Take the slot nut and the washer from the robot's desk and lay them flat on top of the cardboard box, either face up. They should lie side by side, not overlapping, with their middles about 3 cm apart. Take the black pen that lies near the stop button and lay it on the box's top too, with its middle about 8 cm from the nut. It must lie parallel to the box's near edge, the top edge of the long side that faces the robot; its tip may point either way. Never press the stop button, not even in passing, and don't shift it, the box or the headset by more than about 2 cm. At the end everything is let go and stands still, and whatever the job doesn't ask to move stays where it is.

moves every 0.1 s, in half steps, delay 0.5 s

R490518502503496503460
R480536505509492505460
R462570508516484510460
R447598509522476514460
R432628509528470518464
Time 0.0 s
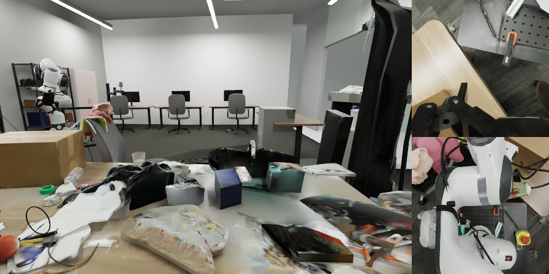C513 R185549671470595498559520578079e137460768

R422646511533466520473
R415656512538464520482
R414660513542464520491
R414658515541468519500
R414654515538472516500
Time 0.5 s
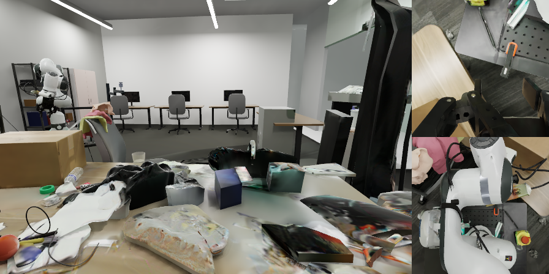C513 R180557673465594503553517583045e139457764

R420642517532478512500
R422630518526484508500
R433612517518490505500
R440596514512494503500
R453572508505498502500
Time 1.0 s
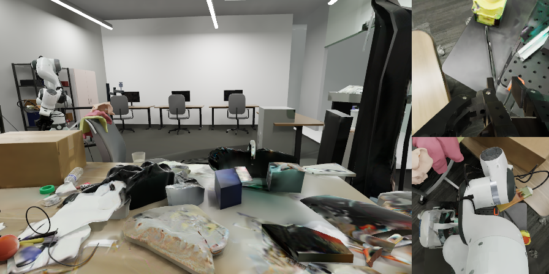C513 R166585677452587514533503594022e151449744

R462556504
R476534496
R486520493
R491508491
R495504489
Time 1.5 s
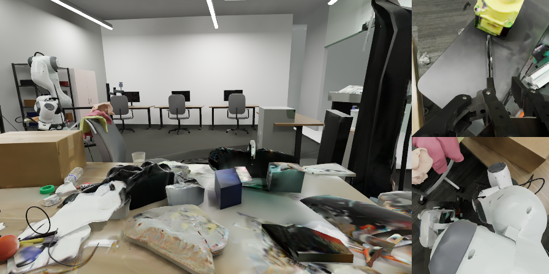C513 R153606681447582521524491597022e165447717

R496502491
R494502492
R495502494
R497500497
hold
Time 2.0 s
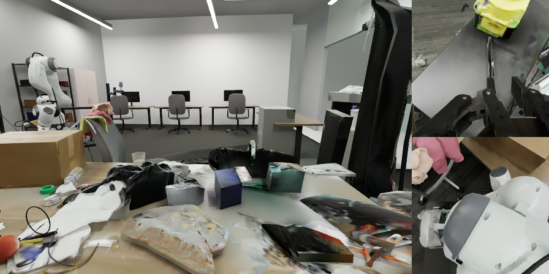C513 R150611682446581522524489597022e168450708

hold
hold
hold
R490514502
R480526505
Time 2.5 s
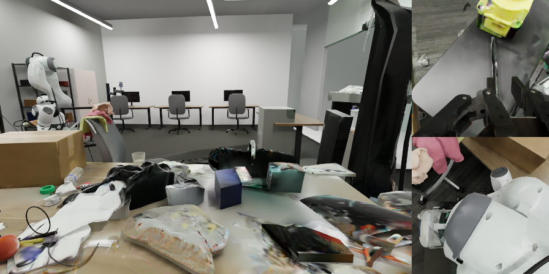C513 R150612681446582521524491597022e167450708

R474538510
R473540512
R478536510
R482532504
R486526502
R486524502
R489518500
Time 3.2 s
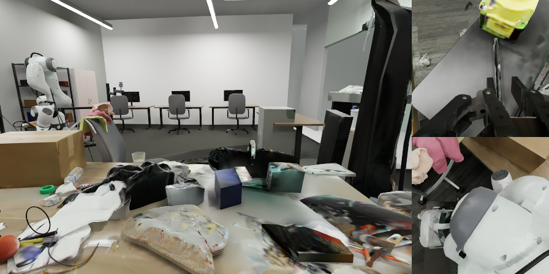C513 R147614681447582520524492597022e167451705

R491516500
R495514498
R497514499
R497512499
R497512499
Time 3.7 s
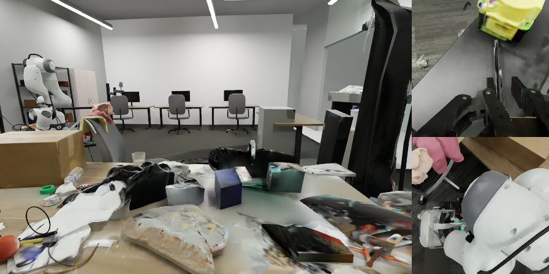C513 R144619683447582521524492597022e169454697

R497510499
R497508499
R499506498
R499504498
hold
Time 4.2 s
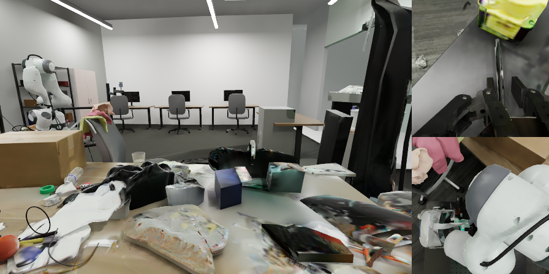C513 R144621683447582521524491597022e170455694

hold
hold
hold
hold
hold
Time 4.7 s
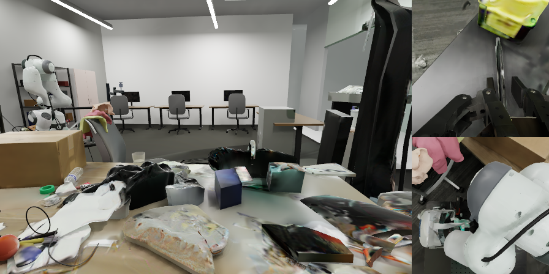C513 R144622683447582521524491597022e170456692

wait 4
R499502498500500500478
R499502498500500500478
R499502498500500500480
R500502500500500500490
R501496502500500500492e500498504
R501496502500500500492
R501496502500500500492
hold
hold
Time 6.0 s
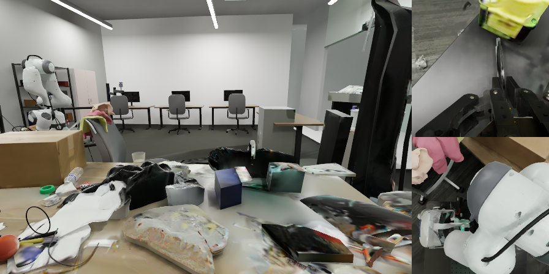C513 R143622683446582521524492597009e170456692

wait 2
R503496501
R504496500
R504496500
R503496501
R501496502
hold
R501498502
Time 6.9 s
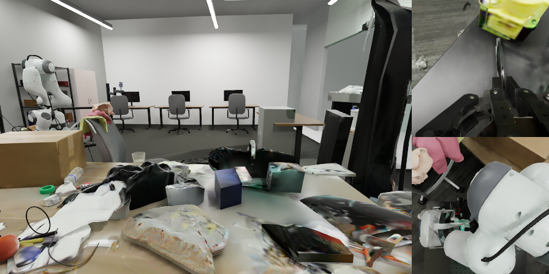C513 R143622683446582521525492597009e170456692

R501498502
R501498502
R501498502
R501498502
R501498502
R501498502
R506486499
R510474498
R526456486
R541440475
R561420459
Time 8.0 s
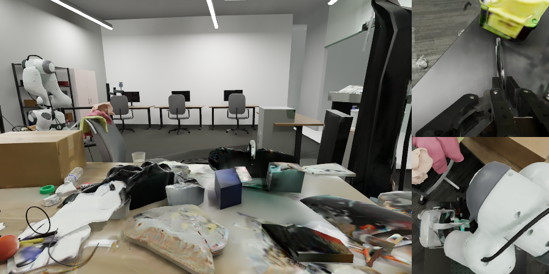C513 R143622683446582521524492597009e171456693

R573404452501494502492
R575384438499490503492
R573372428499488503492
R568358418498484501492
R566350413500484500492
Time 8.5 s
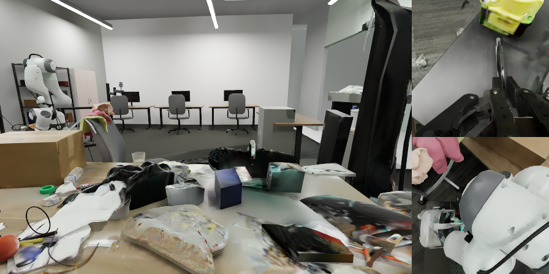C513 R147617680448582522526491596009e169453699

R564346409500482500492
R564346409501482502492
R566352404499482503492
R569358401500482504492
R577374388502484504492
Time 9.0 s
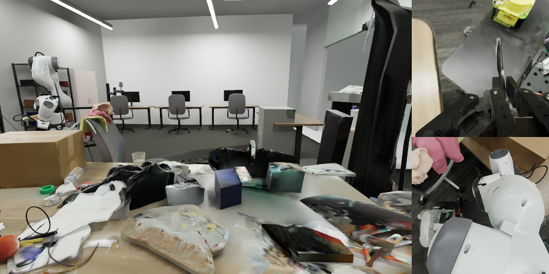C513 R161597669447582519522491597009e166447718

R583388379502484505492
R592414364502484505492
R600438352506484508492
R604468341507486510492
R608492332507486510492
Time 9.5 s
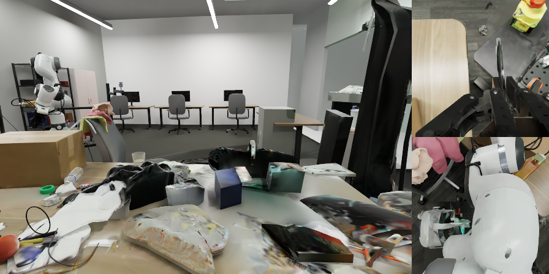C513 R173570652447584512511493599009e161446730

R610512327507488510492
R612522326507488510492
R613526328507488510492
R613526328507488510492
R605528340507488510492
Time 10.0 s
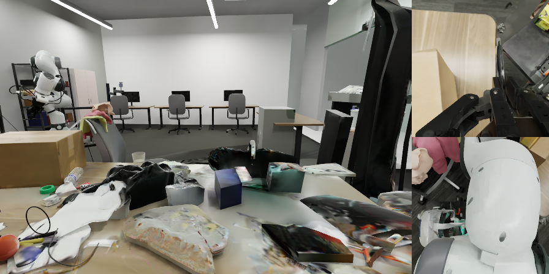C513 R188552630447585504499495600009e168447721

R598530352506490508492
R580550380506494508492
R564570405506496508492
R544584438505498506492
R529588463505500506492
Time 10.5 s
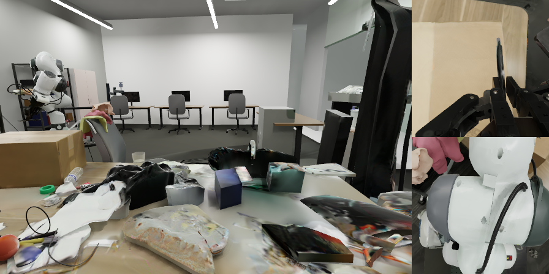C513 R206551602445584499490495599009e184456700

R519580478504500505492
R515572484
R513556485
R513544485
R513538485
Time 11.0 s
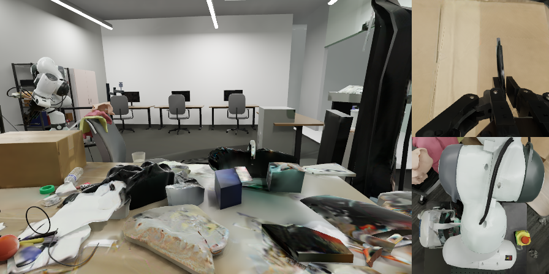C513 R216555585444583497486493599009e194468685

R513534485
R511532486
R507526490
R503514492
R499502494
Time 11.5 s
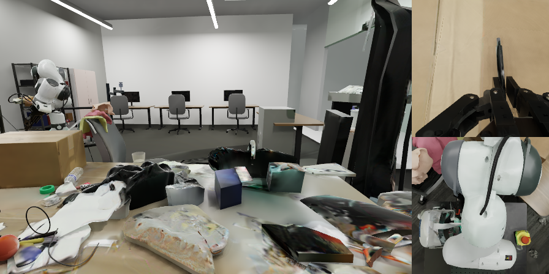C513 R217562584442582499485491598009e197472682

R498494496
R497490499
R497492503
R495494504
R494496507
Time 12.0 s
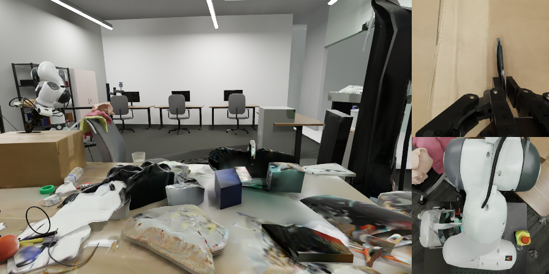C513 R219567582443582500486491599009e198475680

R494496507
R494496507
R494498507
R495498509
R493502510
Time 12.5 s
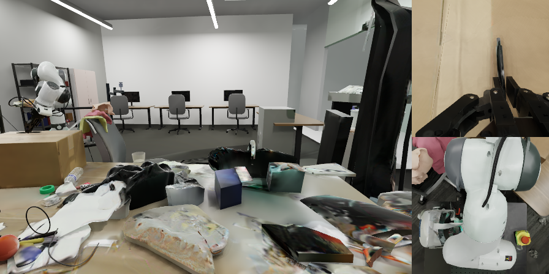C513 R219567581443582499486492599009e198475679

R492508512
R492508512
R495508509
R498510505
R499508503
R500506500
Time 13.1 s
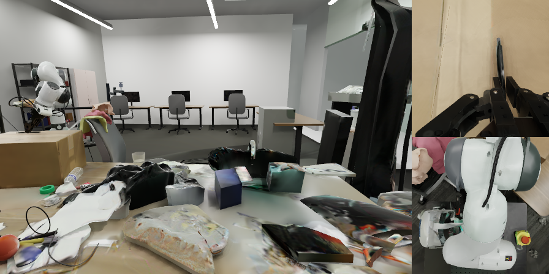C513 R219567582442582499486491599009e198475679

R502504499
R501504497
R501504497499498498514
R501504497499498498510
R503502497498498496509
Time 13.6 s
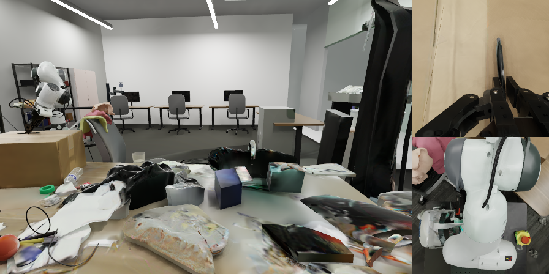C513 R218568583441581500486490599009e198475679

hold
hold
hold
hold
hold
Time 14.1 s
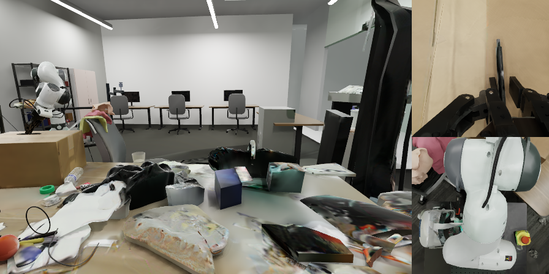C513 R218569583442581500486491599018e198475679

hold
hold
hold
hold
hold
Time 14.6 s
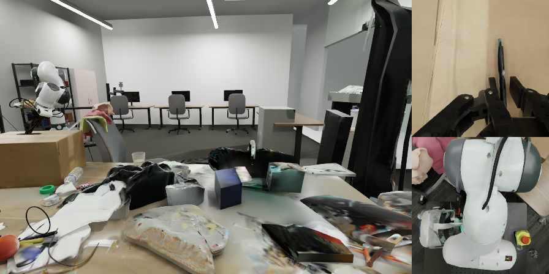C513 R218568583442582499486491599018e197474680

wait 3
R500478500
R501454502
R495430528498512495482
R492414559498522490482
R484434606497542484485
R478462646498556477494
R470488672499566474500
R466502682499568474500
R467506684500570476500
R469508683501572478500
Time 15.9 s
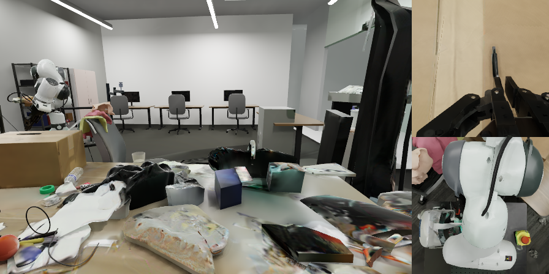C513 R218562584444583498488494599006e196471682

R472510680502574479500
R474514674503574481500
R475526667506574484500
R474536661509574487500
R475552654512574488500
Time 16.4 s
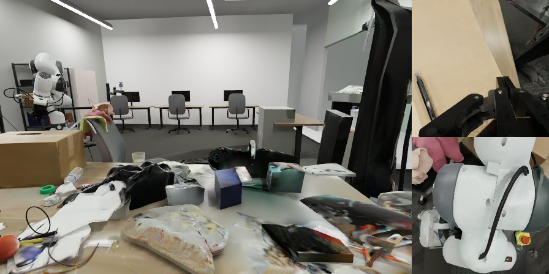C513 R214558609459590516525494597000e185457696

R478564646516574491500
R481580638519574494500
R483590633520574495500
R486598625523572498500
R487602622527572501500
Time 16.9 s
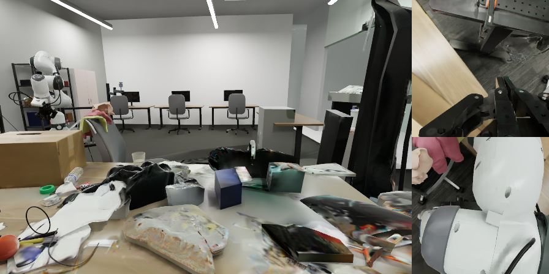C513 R209563643480591536567486573000e172449713

R488602619530570504500
R489602617534568507500
R491600616537566509500
R493598615540564510500
R495586610539556513500
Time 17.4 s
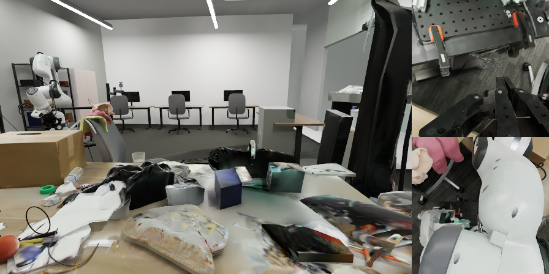C513 R205579668499586551589478539000e167447720

R496574603539550513500
R499560584534542511500
R503550569528536509500
R505538546520528506500
R507530530515520504500
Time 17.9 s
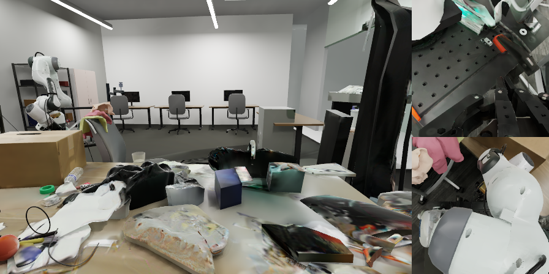C513 R201598694519574564597478496000e169448713

R510520508509512500500
R512514492504508498500
R514508483500506496500
R516506477498506495500
R518506477498504495500
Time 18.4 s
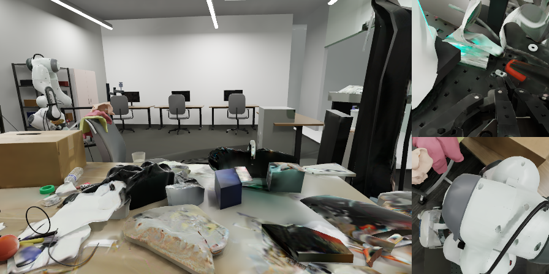C513 R199609716531561573594492467000e176453700

R516506477498504495500
R514504478
R510504482
R507502490
R504500498
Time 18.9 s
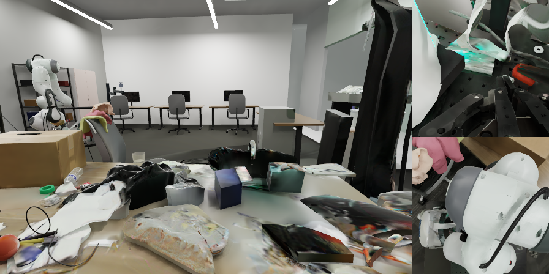C513 R198610719532559574593495464000e177455696

hold
R502498504
R502496504
R503496501
R503496501
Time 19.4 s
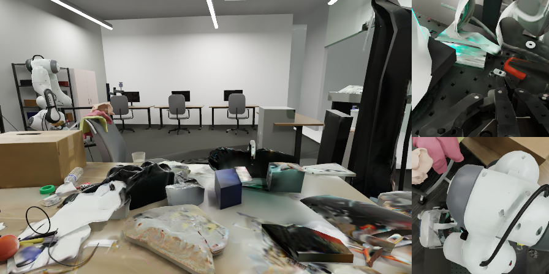C513 R200611716535560572592492462000e178456695

hold
hold
hold
R505504511
R513508523500496500500
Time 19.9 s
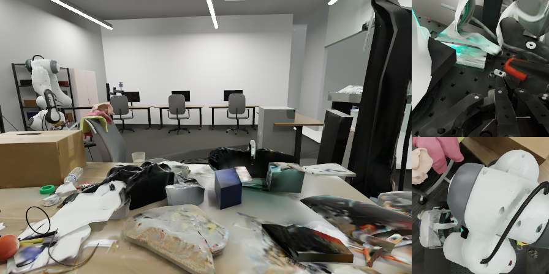C513 R200611716535559573592492462000e178456694

R517512536500494500500
R514518546501492502500
R512522550499490503500
R505524546498490505500
R499524538496490506500
R496524530496492506500
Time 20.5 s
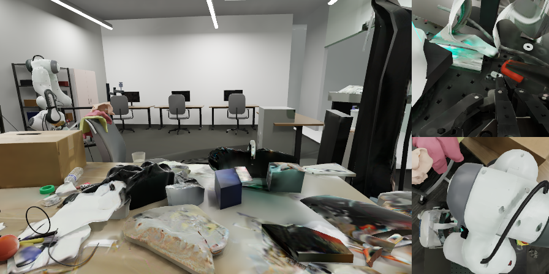C513 R202611717536558573592491462000e179457694

R492524526495494504500
R490522522495496504500
R489524520495496504500
R489524518495496504500
R487522515496494506500
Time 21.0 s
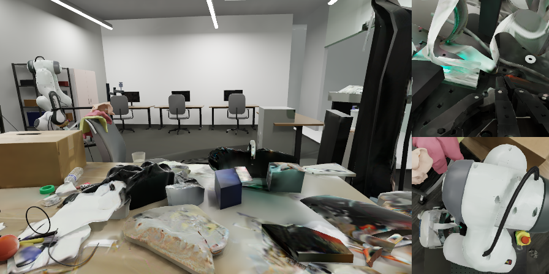C513 R207613724534556575593491465000e183458693

R485522511496494506500
R485520507496496506500
R488520503495496504500
R490520502495496504500e522508499
R490518502495496504500e521506502
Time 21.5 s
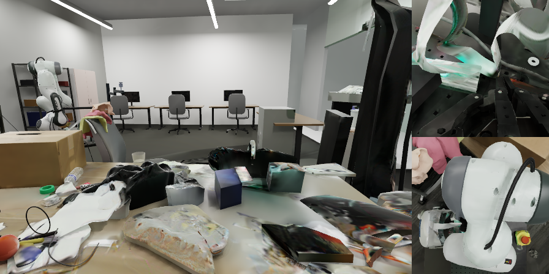C513 R208615726534556575593491465000e185460691

R489516500495494504500
R487514499495496504500
R486512498495496504500
R486512498495498504500
R487510499495498504500
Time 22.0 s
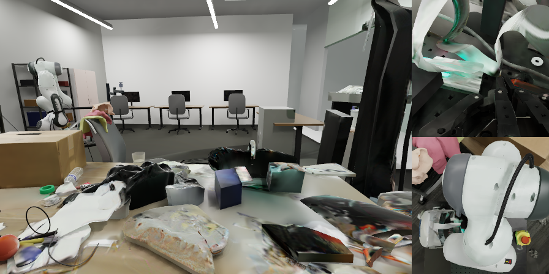C513 R208616727534556575593491465000e186461690

R492508501
R494504501
R494504501
R494504501
R494502501
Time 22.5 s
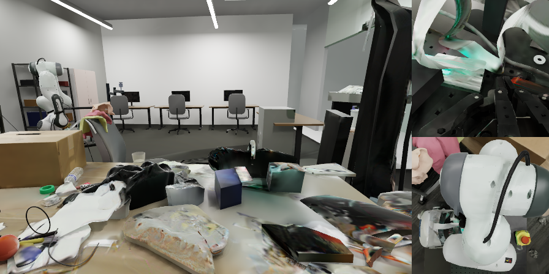C513 R207618727533557575594491466000e188462690

R494502501
R494502501
R494502501
R494502501
R494502501
R494502501
R491504495
R489504490
R486504484
R485504481
R484504474
R483504473
R484504474
R487504477
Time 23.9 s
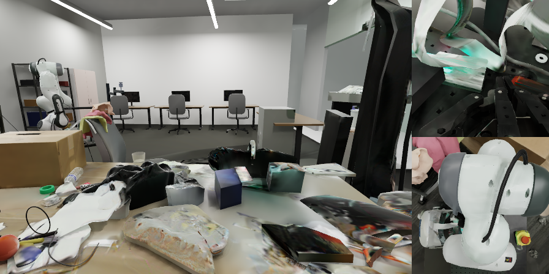C513 R207618727532558575594492466000e189462690

R490494478
R493482479
R494482481499508503500
R499482483499522503500
R502484490501532502500
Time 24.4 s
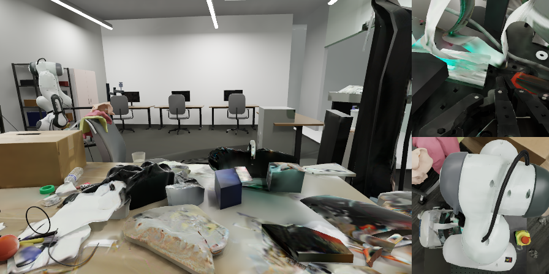C513 R205618726533558575593492465000e188462690

R506484495501540502500
R506484495502532499500
R505484496499520498500
R506484495498512496500
R508484494498506496500
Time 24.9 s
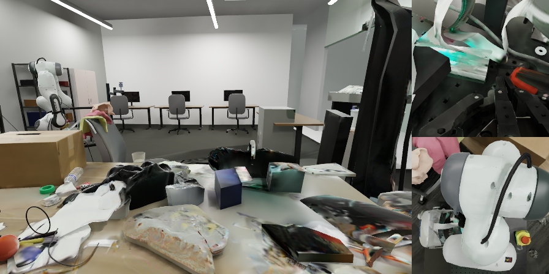C513 R204618724535559573592492462000e187461690

R508484494498504496500
R508484494500504496500
R507484497500504496500
R506484499
R505488502
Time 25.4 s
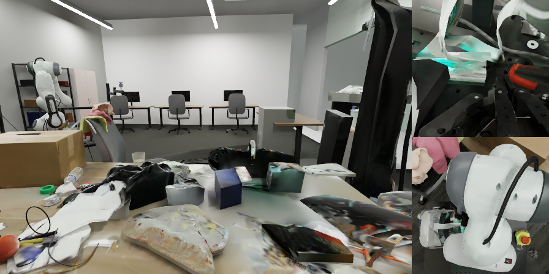C513 R204618724543559568586494450000e185461689

R506490504
R505494506
R503496507
R500498504
R499500503
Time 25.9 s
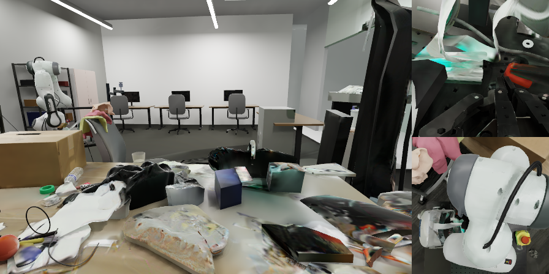C513 R204617723546560566585493448000e183460690

hold
hold
hold
hold
hold
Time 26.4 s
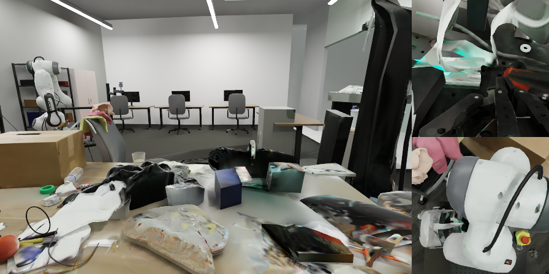C513 R205616724546559566585492448000e182459691

R499502498501502502528
R501502497501502502528
R501502497501500502525
R501502497500500500516
R501502497500500500508
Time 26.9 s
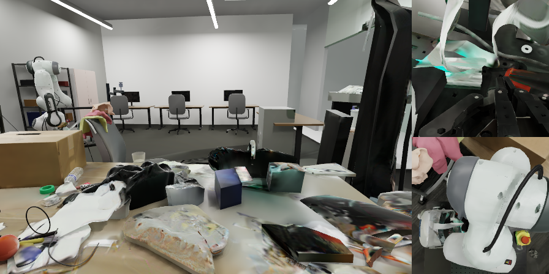C513 R205615724546559567585492449000e182459691

hold
hold
hold
hold
hold
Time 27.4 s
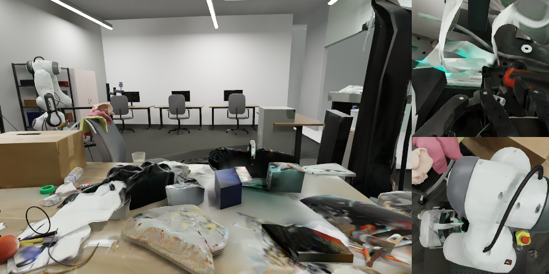C513 R205615724546559567585492448028e182459691

hold
hold
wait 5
R494504501504500498500
R488508499505500498500
R488508499505500498500
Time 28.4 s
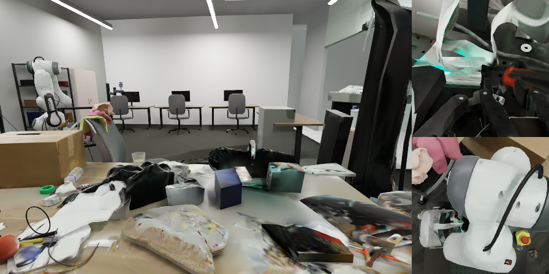C513 R205616724546558567585492448028e182460690

R489510496
R491512495
R495512498
R496512500
R496512500
R497512499
R497510499
R499510498498498495500
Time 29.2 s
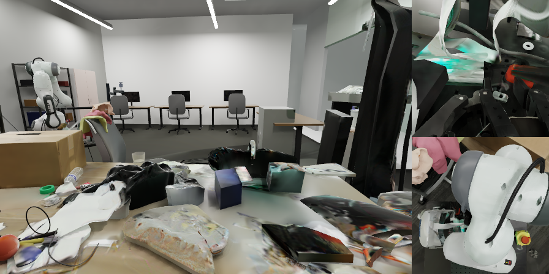C513 R204617724546557568585494448028e183462687

R499508498498500495500
R499506498496500495500
R499504498496500495500
R499504498496500495500
R499504498
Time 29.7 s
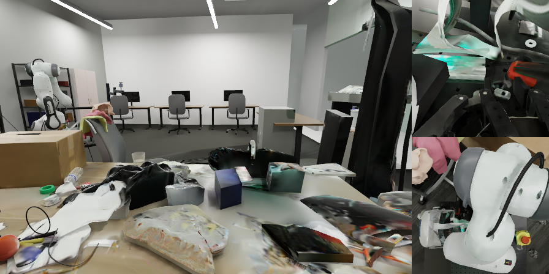C513 R204619724545556569585495448028e184464685

R499504498
R499504498
R499504498
R499504498
R499504498
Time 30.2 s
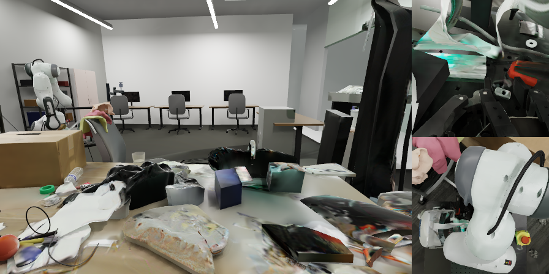C513 R204619724546555569585494448028e184464684

R499504498
R499504498
R499504498
R499504498498500501472
R499504498498500501472
R499504498498500501475
R499504498499500503479
R499504498499500503479
